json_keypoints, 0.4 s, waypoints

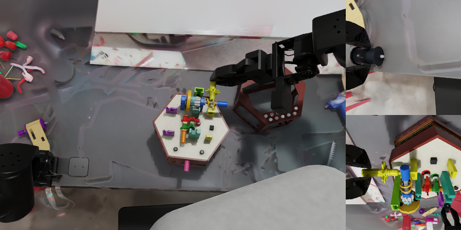R 498 -82 158, 11 71 -70, 11 69 72, 16. L 277 420 22, 3 18 -98, -100 7 -2, 31. Camera 151 56 914, 31 -2 -95, -5 -100 0
{"right": {"points": [484.5, -166.7, 241.2, 495.7, -93.8, 144.9, 499.8, -69.3, 170.4]}, "left": {"points": [273.7, 398.7, 140.4, 252.1, 421.6, 21.9, 302.6, 418.0, 22.8]}}

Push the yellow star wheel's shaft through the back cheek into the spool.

{"right": {"points": [476.4, -166.0, 241.8, 489.3, -87.9, 151.0, 491.5, -74.2, 165.4]}, "left": {"points": [272.6, 397.9, 140.4, 265.6, 419.5, 22.1, 285.5, 418.0, 22.4]}}
